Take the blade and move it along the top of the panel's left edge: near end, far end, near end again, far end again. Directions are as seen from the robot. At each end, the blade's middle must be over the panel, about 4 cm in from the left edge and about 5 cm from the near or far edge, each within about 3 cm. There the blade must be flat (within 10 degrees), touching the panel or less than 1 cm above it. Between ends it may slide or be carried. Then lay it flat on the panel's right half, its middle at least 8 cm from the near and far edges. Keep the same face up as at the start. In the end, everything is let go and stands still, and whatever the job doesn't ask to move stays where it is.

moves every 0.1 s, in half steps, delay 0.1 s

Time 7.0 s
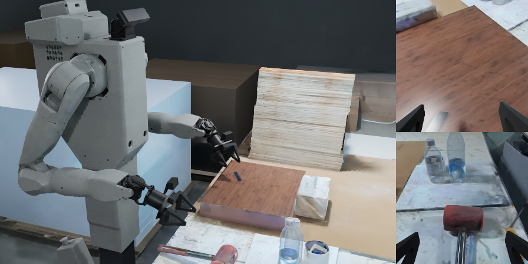C520 R494690565588533467465502406089e348682627 L540696685552554434420504441077e415674769 E500555

L519496527518530508495
L520496529518528508500
L519496527521526509495
L516498524521526509500
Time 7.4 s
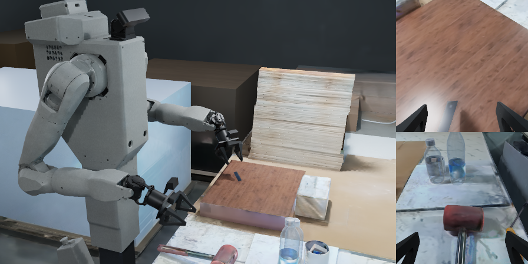C520 R494690565588533467465502406089e348682627 L543696690534565432409504458071e431666782 E500555

L516498524524526507494
L519498527527522509500
L518500523529520508494
L520500522530516505500
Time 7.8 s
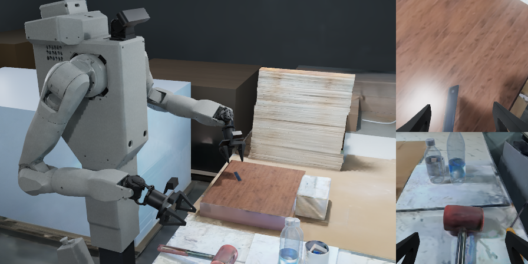C520 R494690565588533467465502406089e348682627 L544698694516578439403501475063e447655790 E500555

L516500519528512506495
L515500516526510507500e571448515
L515500511523506504500e561458508
L515496511522504502500
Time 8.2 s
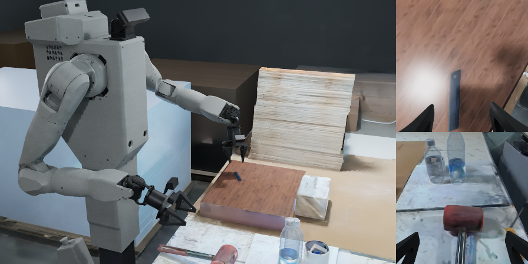C520 R494690565588533467465502406089e348682627 L545700697506589454401499483058e460646794 E500555

L516494509519502499495
L510498503515502500495
L505500502513502501500
L505500502512502502500
